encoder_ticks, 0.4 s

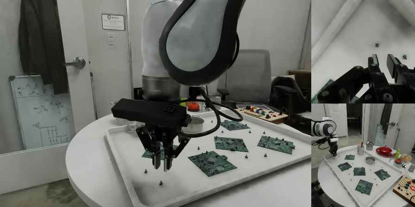R joints 35 28 -2 -128 -1 157 91, 460 296 54, 2 0 -100, 83 56 2, 18. Camera 129 497 305, 84 -47 -25, -49 -87 -2
2445,2361,2028,588,2041,3839,3078,18

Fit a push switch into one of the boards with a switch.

2444,2382,2032,604,2054,3825,3090,17
